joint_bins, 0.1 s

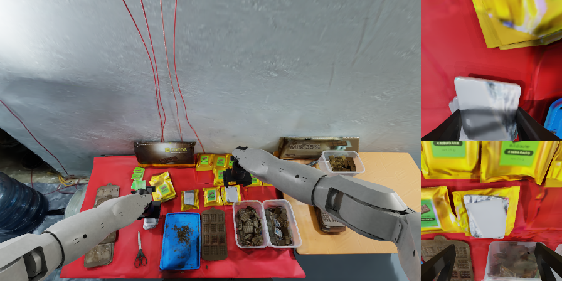R joints -44 -21 85 54 -122 -46 -49, 531 -84 100, -14 1 -99, 4 -100 -1, 77. L joints 26 42 -74 -67 96 37 -30, 418 304 25, 0 1 -100, 1 -100 -1, 53. Torso joints -428. Base. Camera 160 58 1018, 56 -3 -83, -1 -100 2

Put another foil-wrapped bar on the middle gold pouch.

124 117 132 137 128 130 132 220 128 129 128 124 130 128 127 117 128 128 128 128
